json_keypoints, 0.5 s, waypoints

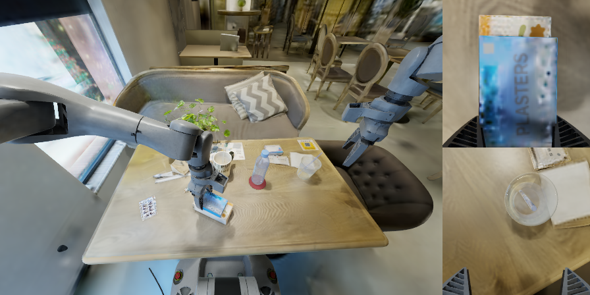R 472 -489 233, 0 0 -100, 88 -48 0, 94. L 363 89 73, 0 0 -100, -90 43 0, 72. Base. Camera 58 23 685, 71 0 -70, -1 -100 0
{"right": {"points": [471.1, -489.3, 352.7, 421.6, -461.7, 232.5, 521.6, -516.6, 232.8]}, "left": {"points": [363.6, 88.7, 192.7, 321.9, 108.7, 72.8, 404.8, 68.8, 72.6]}, "base": [0.0, 0.0, 0.000]}

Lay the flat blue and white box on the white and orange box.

{"right": {"points": [470.3, -489.6, 352.3, 420.0, -461.9, 232.1, 521.2, -517.7, 232.4]}, "left": {"points": [364.0, 88.8, 192.8, 315.1, 112.7, 72.5, 414.5, 64.7, 73.2]}, "base": [0.0, -0.1, 0.000]}
